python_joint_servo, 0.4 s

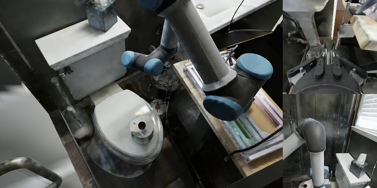R joints -175 -40 126 -155 -139 116, 394 -20 285, -17 -77 -62, -98 21 1, 24. Camera -82 593 1162, 41 -37 -84, -67 -74 0
arm.servo_j([-3.063, -0.706, 2.196, -2.704, -2.421, 2.023])
arm.gripper.move(0.024)

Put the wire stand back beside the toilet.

arm.servo_j([-3.062, -0.640, 2.173, -2.749, -2.422, 2.023])
arm.gripper.move(0.000)
